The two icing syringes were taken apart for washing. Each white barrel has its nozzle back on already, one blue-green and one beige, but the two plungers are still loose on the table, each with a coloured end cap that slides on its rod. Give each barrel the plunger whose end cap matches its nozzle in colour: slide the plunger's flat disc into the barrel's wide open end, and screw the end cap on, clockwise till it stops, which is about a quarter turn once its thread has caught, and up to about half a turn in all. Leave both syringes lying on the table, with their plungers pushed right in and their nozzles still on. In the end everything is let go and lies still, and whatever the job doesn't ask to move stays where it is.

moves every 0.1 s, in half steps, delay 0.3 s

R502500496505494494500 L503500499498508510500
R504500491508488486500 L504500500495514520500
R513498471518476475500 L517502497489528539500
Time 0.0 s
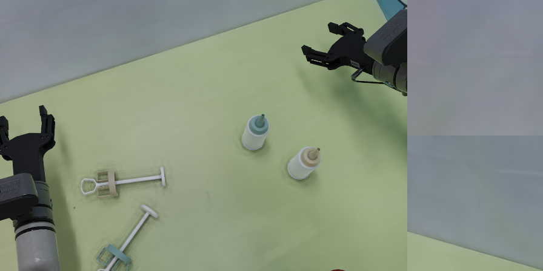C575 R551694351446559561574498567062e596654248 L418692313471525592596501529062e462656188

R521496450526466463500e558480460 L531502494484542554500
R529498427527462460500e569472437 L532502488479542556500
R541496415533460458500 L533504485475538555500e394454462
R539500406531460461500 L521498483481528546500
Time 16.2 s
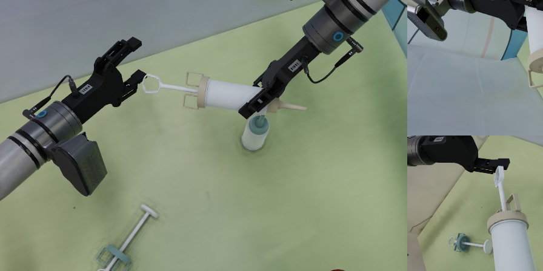C575 R515674311437564456517567573042e581625298 L473667328560529574502593463061e432635214

R492500507 L513502495
R495500506 L506502496
R496500505 L506500496
R500498504 L495500496
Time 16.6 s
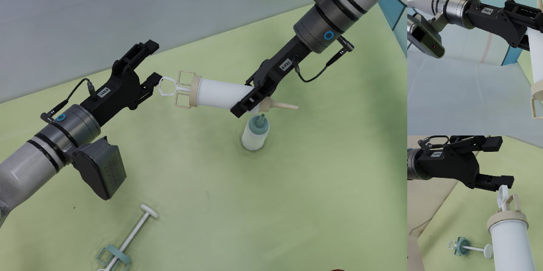C575 R512674311437564456517567573042e579624298 L479667327560529575502593463061e432636212

R505498504 L484500497
R505500503 L487500499
R504500502 L493498501
hold
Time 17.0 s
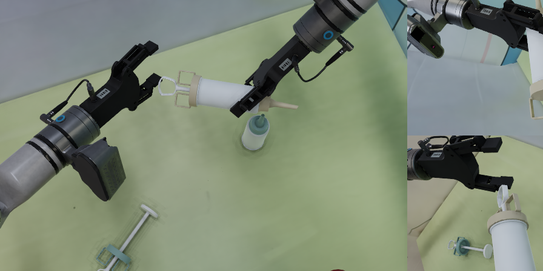C575 R512674312437565456517566573042e579624298 L478667327561529574502593463061e432636212

hold
L497498501
L497498501
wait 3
R493504490505492498490 L493502501504502506500
R486508478511484496490 L486504502506502511500
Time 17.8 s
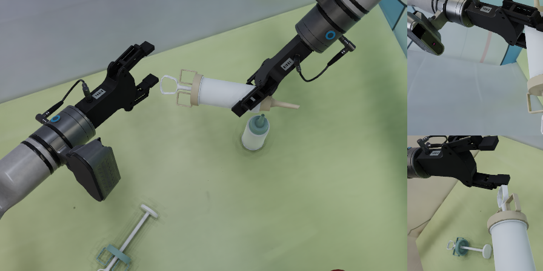C575 R512674312437565457518566573042e579625298 L477667327561529574502593463061e432636212

R470524445520470496490 L480514506511502525500
R459540422526460496490 L477522507516504536500
R464560406528456502490 L486532498517502539500
R473570406529456509490 L492538490517500539500
R492584413530456516490 L494548475517494534500
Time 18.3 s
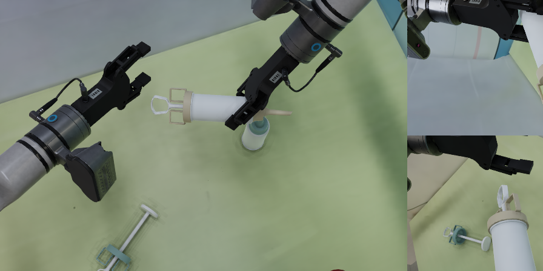C575 R508677305446571456507556582042e577628296 L474669327558532575488594469061e432635212

R505592423532456521490 L498550466517488530500
R519602438530462525490 L499550453511486520500
R527604451530466527490 L493542448508484512500
R531604466525474522490e560532437 L488540444504480506500
